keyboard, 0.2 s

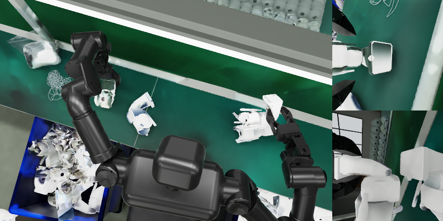R 462 1162 287, -14 46 88, -98 2 -17, 46. L -302 1332 455, -6 96 -28, 100 5 -7, 94. Camera 1422, 0 97 24, 100 0 0

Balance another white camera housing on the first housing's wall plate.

R> d30 r7 s10 i5 q1 j1 x46
